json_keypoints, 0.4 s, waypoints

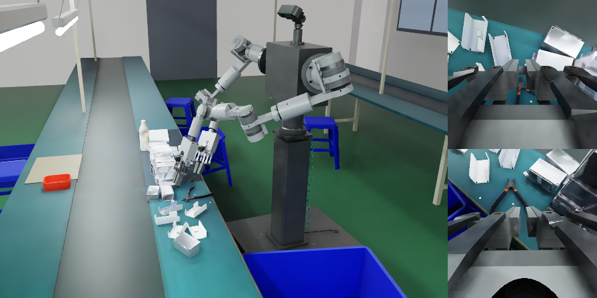R 399 -115 94, 46 34 -82, 58 -81 -1, 9. L 533 -2 107, 38 6 -92, 17 -99 0, 11. Camera 924 1745 915, -31 -89 -34, -94 33 0
{"right": {"points": [343.3, -154.7, 192.5, 390.2, -102.5, 94.1, 407.3, -126.5, 93.9]}, "left": {"points": [487.5, -9.7, 217.9, 535.8, -17.7, 107.2, 530.6, 13.3, 107.1]}}

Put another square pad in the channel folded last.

{"right": {"points": [343.3, -154.8, 192.6, 390.5, -102.5, 94.3, 407.4, -126.3, 94.1]}, "left": {"points": [471.8, 64.7, 179.6, 501.8, 51.3, 63.2, 501.9, 81.7, 63.7]}}
